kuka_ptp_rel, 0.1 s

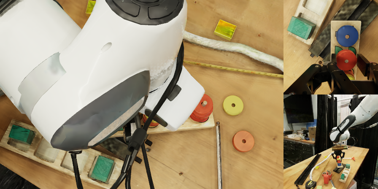R joints 16 15 -20 -119 6 127 37, 551 -29 55, -12 -1 -99, 68 73 -9, 35. Camera 461 -134 677, 20 17 -96, 64 -76 0

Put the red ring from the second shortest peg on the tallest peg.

PTP_REL {A1 0.03, A2 -0.33, A3 -0.04, A4 0.43, A5 -0.16, A6 -0.73, A7 0.13}
GRIP(22.5)
